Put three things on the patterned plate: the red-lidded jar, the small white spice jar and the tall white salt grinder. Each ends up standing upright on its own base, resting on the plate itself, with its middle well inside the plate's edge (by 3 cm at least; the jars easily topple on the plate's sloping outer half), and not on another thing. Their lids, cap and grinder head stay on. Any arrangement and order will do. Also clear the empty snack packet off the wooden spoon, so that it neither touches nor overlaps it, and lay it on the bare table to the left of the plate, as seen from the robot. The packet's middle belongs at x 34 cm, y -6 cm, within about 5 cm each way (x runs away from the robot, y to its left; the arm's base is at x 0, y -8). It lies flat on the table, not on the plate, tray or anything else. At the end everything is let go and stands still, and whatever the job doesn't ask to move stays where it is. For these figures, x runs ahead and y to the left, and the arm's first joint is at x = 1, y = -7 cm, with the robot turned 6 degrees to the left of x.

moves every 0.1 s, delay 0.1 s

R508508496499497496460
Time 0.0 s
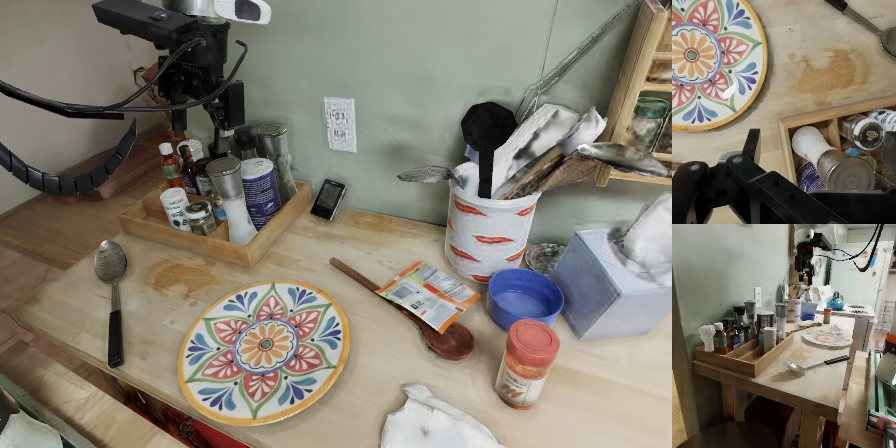C536 R443559386474596492420483558088e381469306

R516517492499495491460
R530531485498490483460
R538542480497486478470
R545550474496483473479
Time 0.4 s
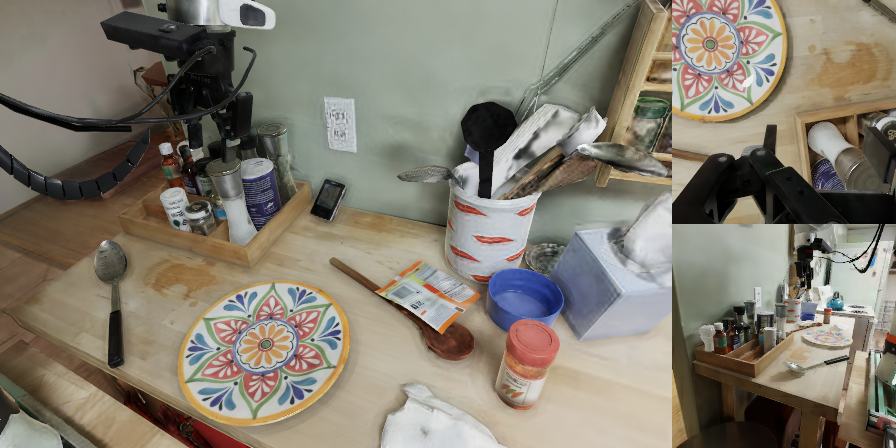C536 R449565385484598490416492554061e381469306

R548554471496481471488
R550555469496480469500
R550555468497480469500
R550556470497481469500
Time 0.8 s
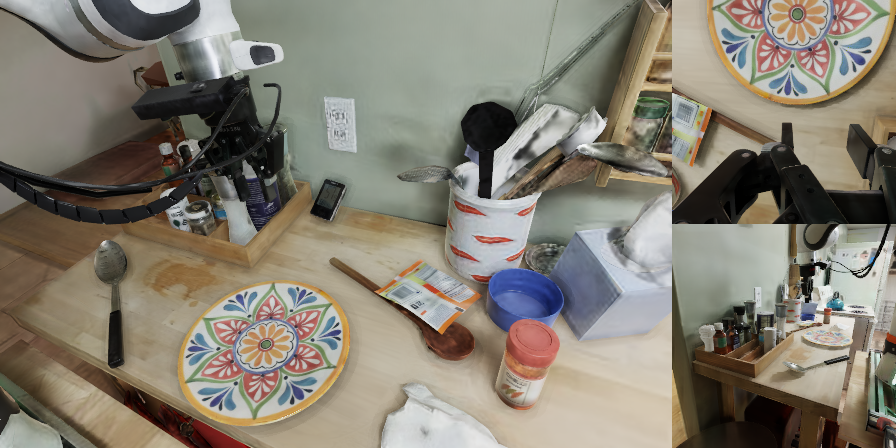C536 R467583376520597485409524535045e381469307

R550557473497481470500
R545551480497484473500
R534543488498487480500
R532538493499489483500
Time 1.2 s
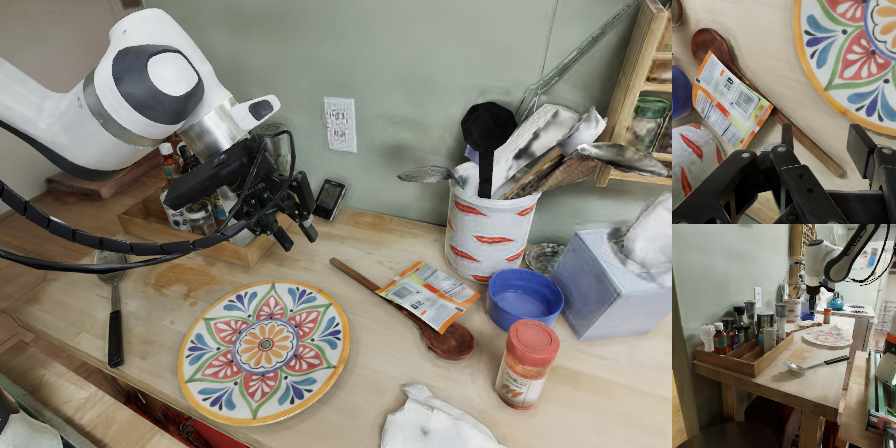C536 R480596369548587487415549519045e384469311

R529533497500490486500
R534531500500490484500
R529523503501493488500
R533526505500492486500
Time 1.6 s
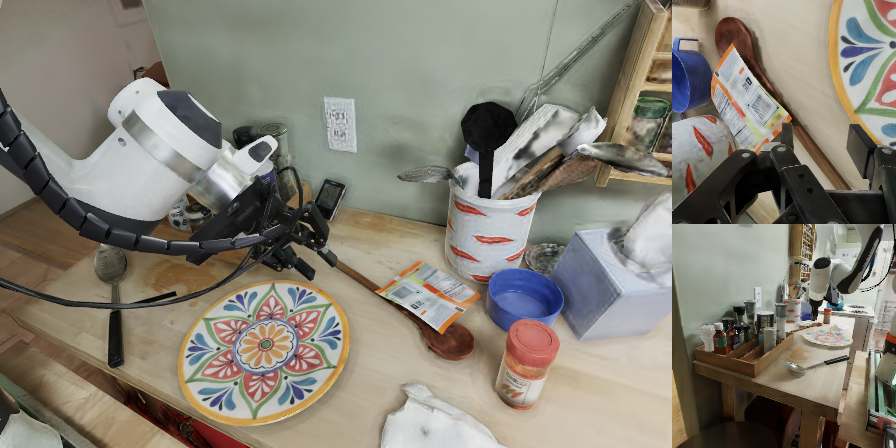C536 R488607365564577492424564508045e394472319

R532524506500492487500
R531522505500493487500
R523516506501496491500
R516508506501498495500
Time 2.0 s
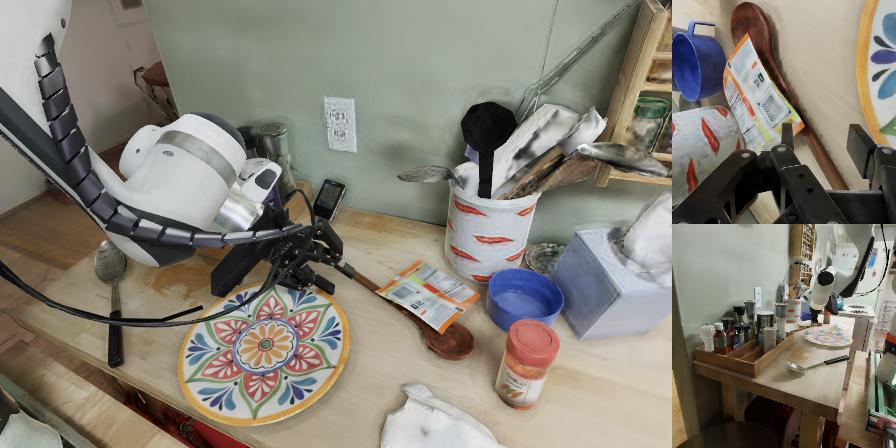C536 R494613365572570496430572502045e401474325

R511502506501499497500
R509498505
R508496503
R507497502
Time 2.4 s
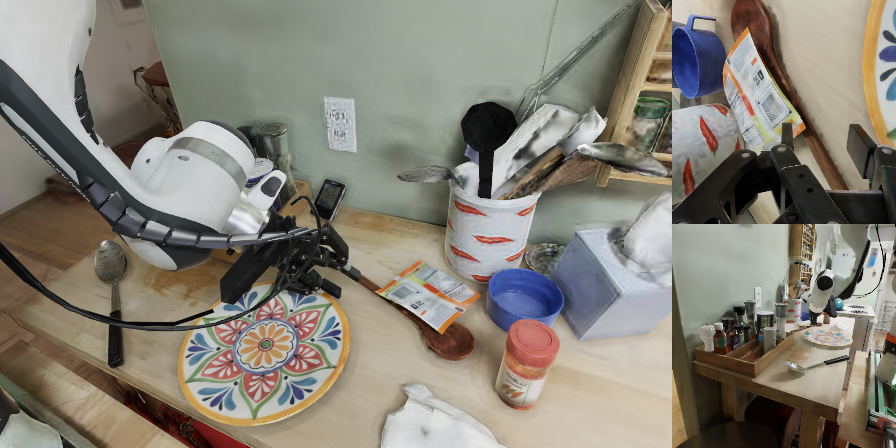C536 R496615366573568497432573502045e404476327

R505498501
R503500500
hold
hold
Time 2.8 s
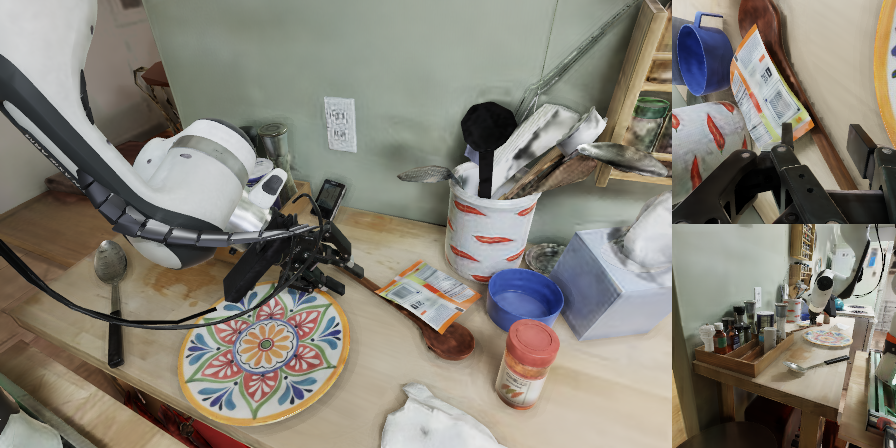C536 R497614367574567498433574502045e404476327

hold
hold
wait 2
R509506500500497502500
R518512500500495505500
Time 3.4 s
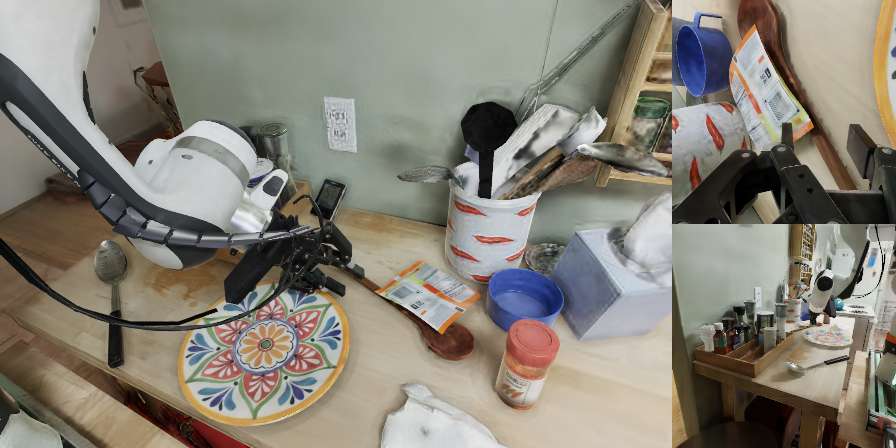C536 R497614367574567498433574502045e405476328

R525518500500494507500
R529523500500494508500
R529523501500496507500
R527522503501498505500
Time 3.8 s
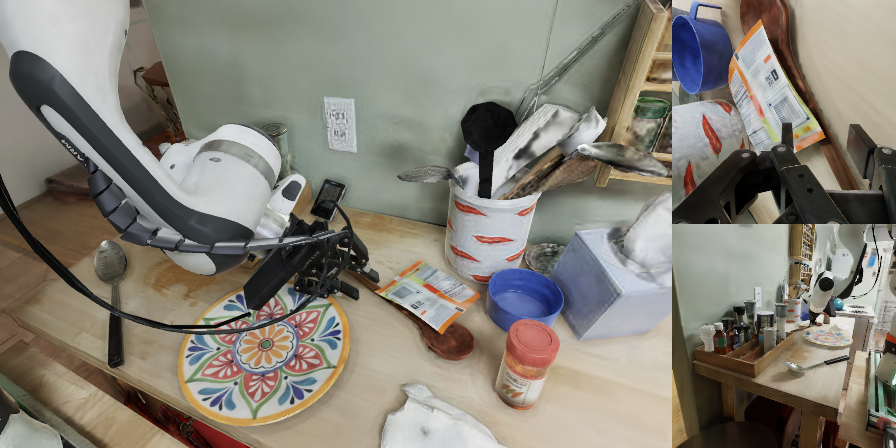C536 R505618366572570502430572497045e411479329

R523518504501499504500
R519514505501499503500
R512509504501499503500
R506506503
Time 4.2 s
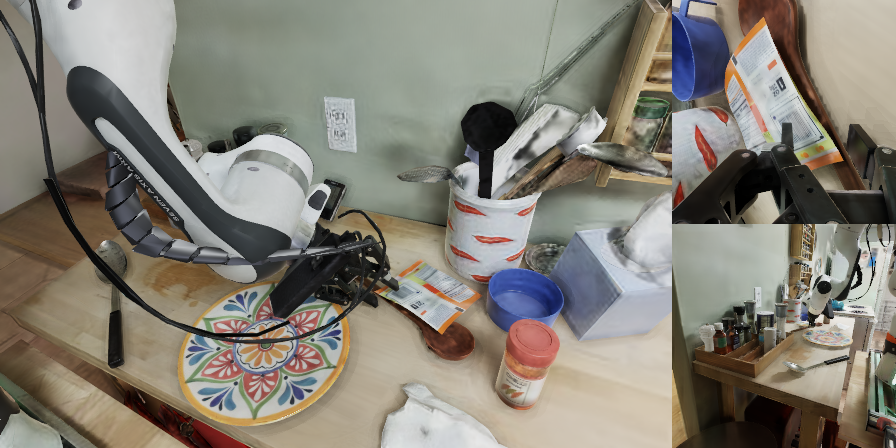C536 R511622367571571502429571497045e418483332

R502503502
hold
R499500501500499502460
R498500500500499502460
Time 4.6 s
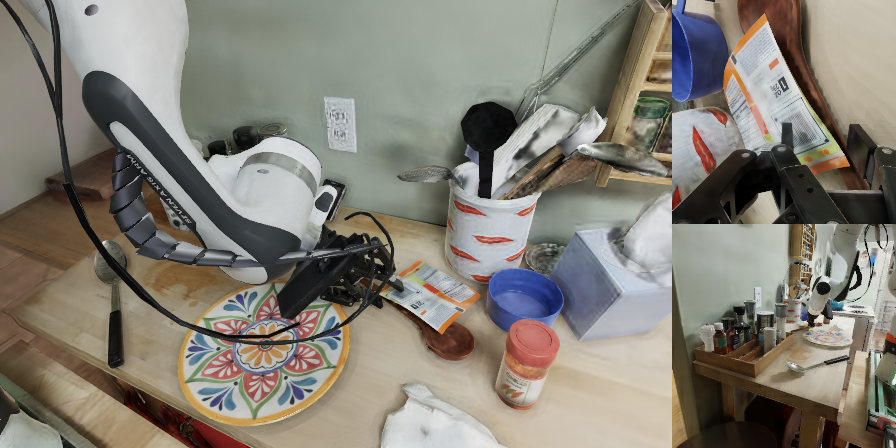C536 R512623367570571502429570497043e419484332

R499500500500500502460
R499500499500500501467
R499500499500500501475
R496503497499500501479
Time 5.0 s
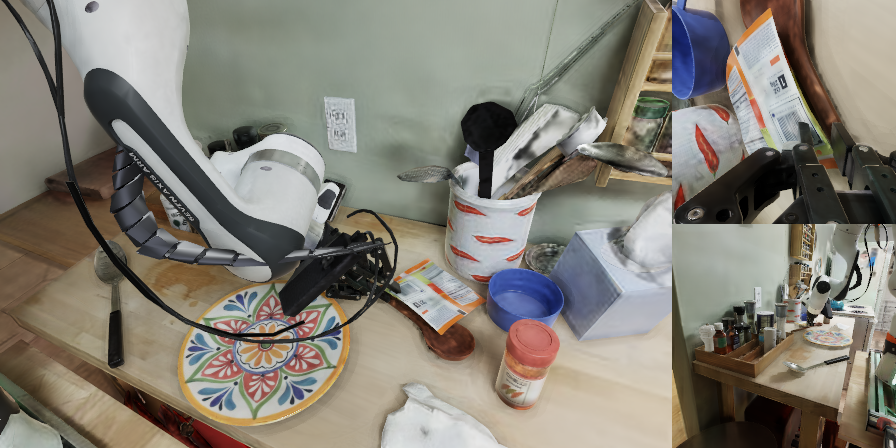C536 R513622368570572503428570498020e419484332

R496503497499500501481
R496503498499500501482
R495503498499500501483
R495503498499500501484
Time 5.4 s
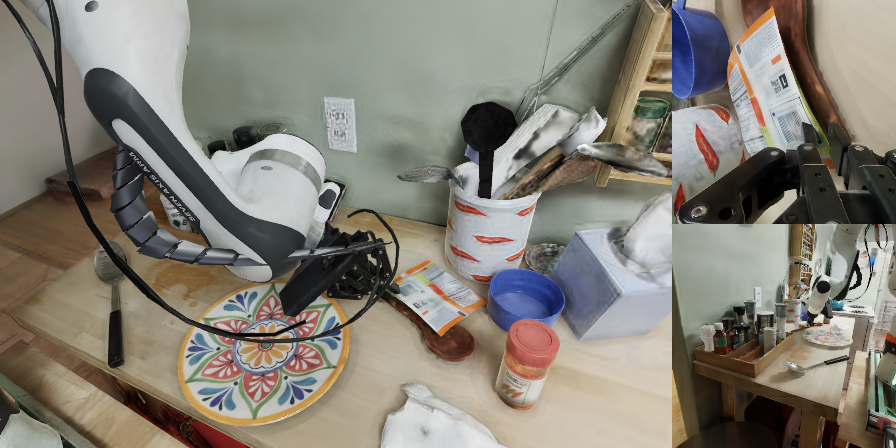C536 R513622368570572503428570497015e419484332

R495503498500500501484
R495503498500500501485
R495503498
R495503498
R495503498
R495503498
R496500498500501494490
R496496498501501488490
R497491499501501479490
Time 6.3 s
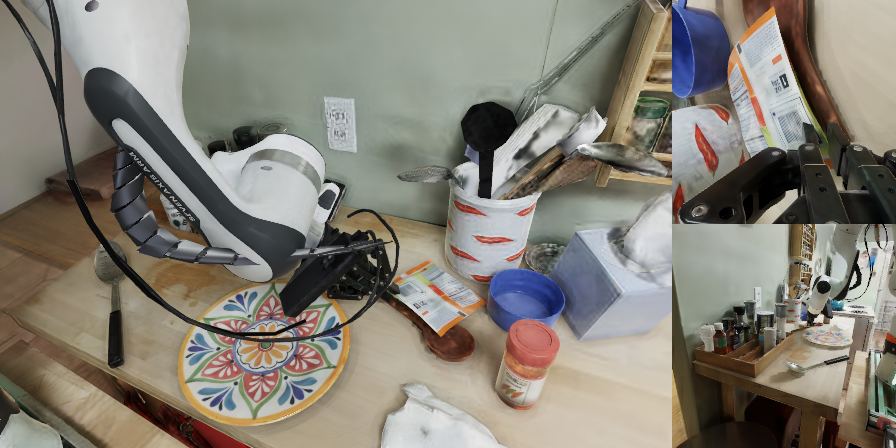C536 R513622367571571503429571496014e419484333

R496485501502501472490
R496483503503500477490
R496484505503500485487
R498484505503500491489
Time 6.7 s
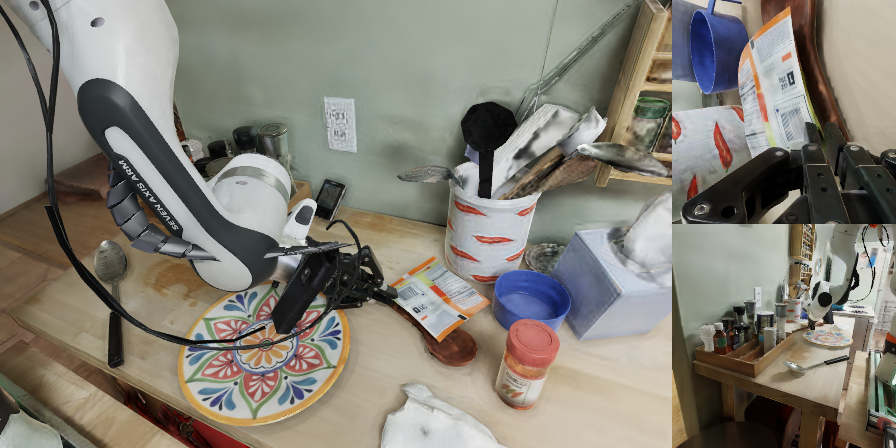C536 R512623366583556502444583496010e418484335

R501485504503500494490
R501485504503500495491
R501486504503500496493
R500488504502500496493
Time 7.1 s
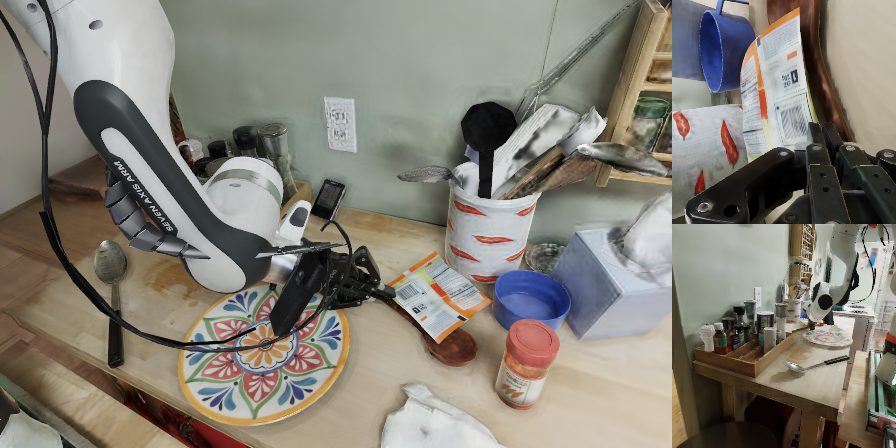C536 R512621366585553502448585497006e417484335

R500490503501499497494
R500493502501499498495
R501496500
R501499499
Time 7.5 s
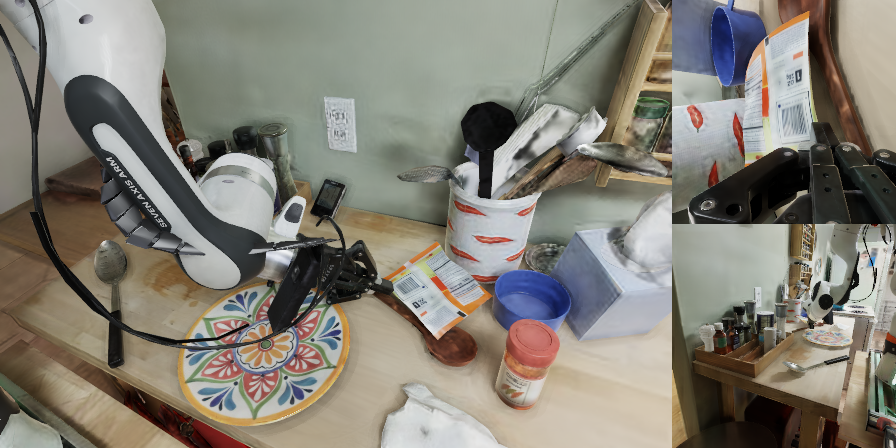C536 R512619367586550504450586498002e415483334

R502501498
R501502499
R501502499
R501502500
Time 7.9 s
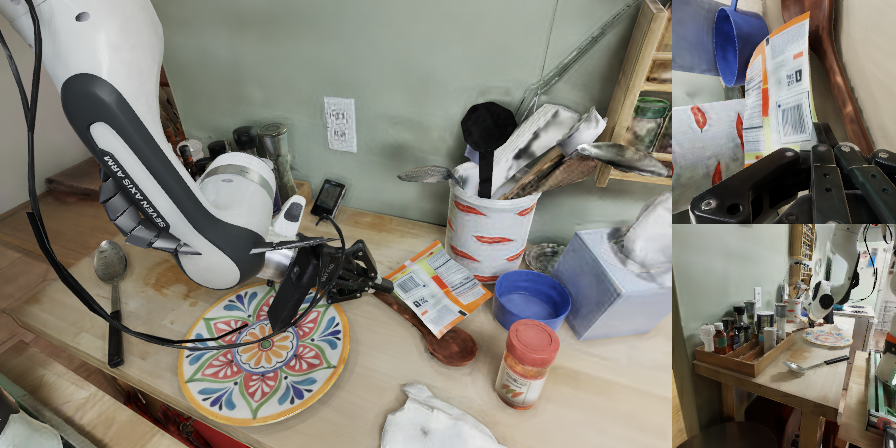C536 R512618367587550504450587498000e415482334

R501502500
R501502500
R501502500
R501502501
R500502501
R500502501
R501502501
R501502500
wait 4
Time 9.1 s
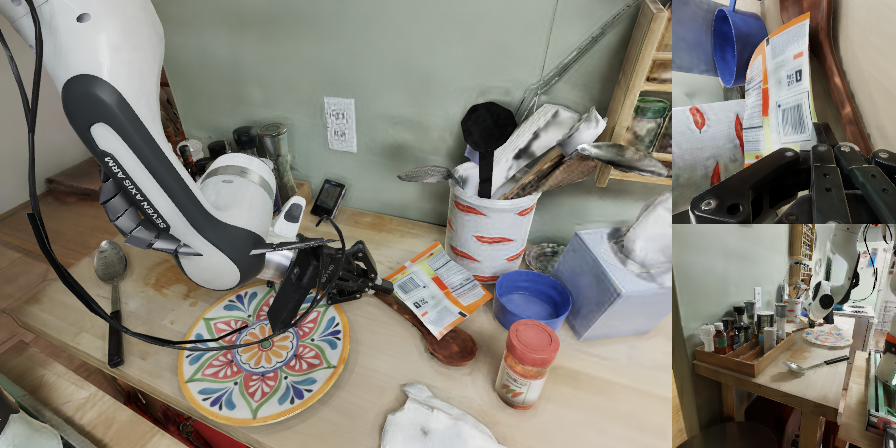C536 R512619367586550504450587498000e415483334

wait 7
R493488498
R487476495
R469461493
R451448489
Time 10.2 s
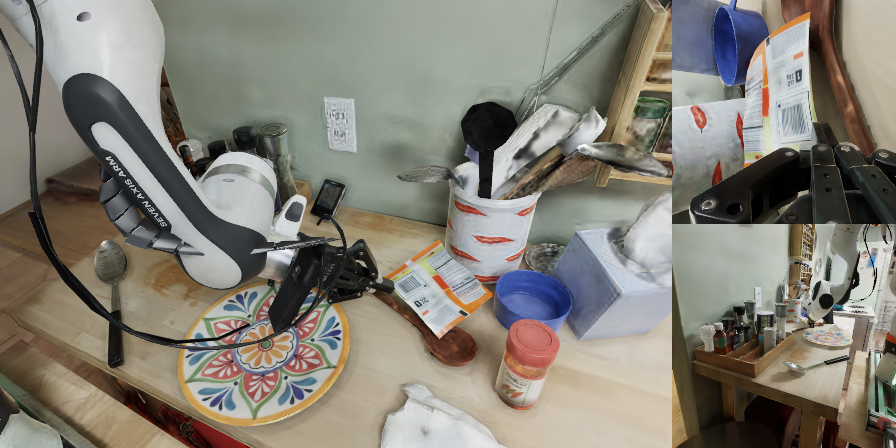C536 R512617367586550504450586498000e414482333

R427450489
R408457491
R396469493
R392477493
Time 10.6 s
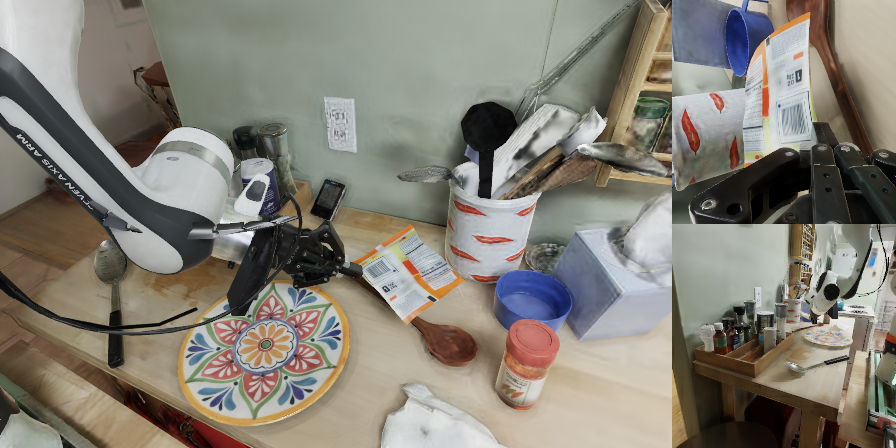C536 R496608367585552505448585499000e400474325

R395480491498501497499
R398481490498501496499
R401482491498501496499
R404484494498502496499
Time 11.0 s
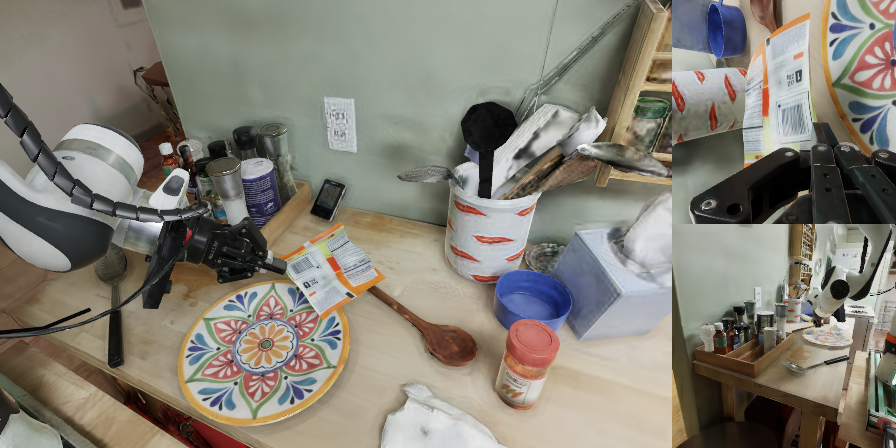C536 R466606369584553505447585499000e383470317

R434486492498502496499
R464487490498501495499e465502473
R489490486498501496499e477502482
R499492485498502497499
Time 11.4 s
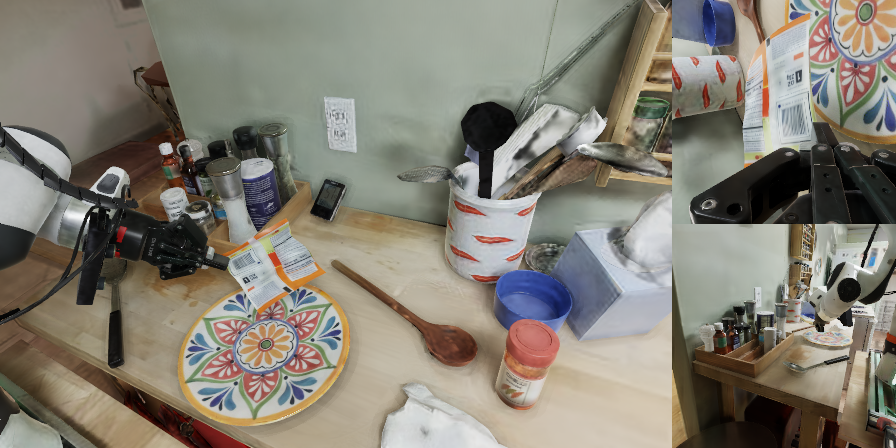C536 R446604371585552505448586498000e371470309

R502494485498503498499
R501495487498503499499
R500495489
R500496493
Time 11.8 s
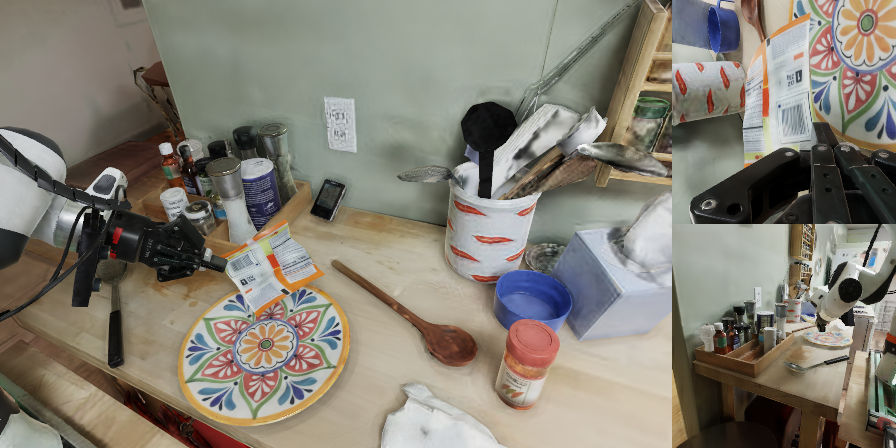C536 R446603368586551503449586498000e368470308

R500497496
R499499498
R499502498
R498504499
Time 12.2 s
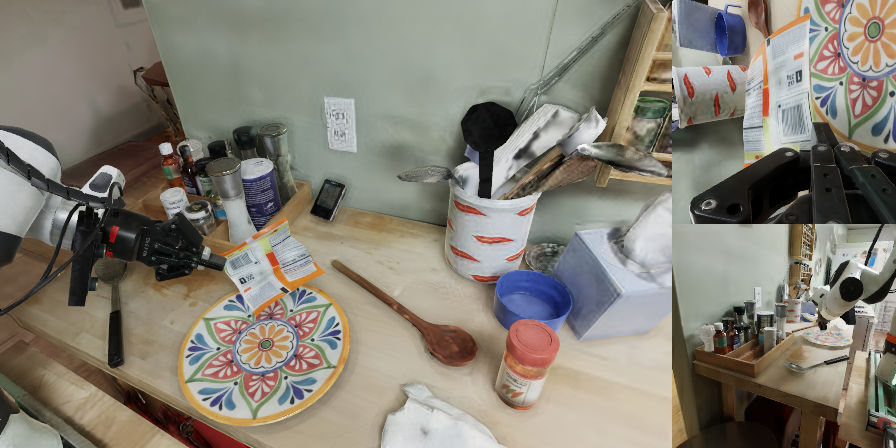C536 R446601368587549502451587498000e366470306

R498504499
R499504500
R499503501e507499501
R499503502e507499501
